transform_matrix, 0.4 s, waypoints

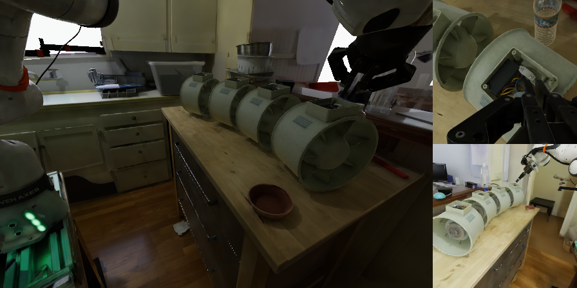R 611 -492 259, 59 31 -75, 22 -95 -23, 10. Camera 141 -597 321, 60 66 -45, 75 -66 3
matrix: 0.779 0.221 0.587 0.611 0.033 -0.949 0.314 -0.492 0.627 -0.225 -0.746 0.259; gripper: 0.010

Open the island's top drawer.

matrix: 0.786 0.211 0.582 0.609 0.026 -0.951 0.309 -0.494 0.618 -0.228 -0.752 0.261
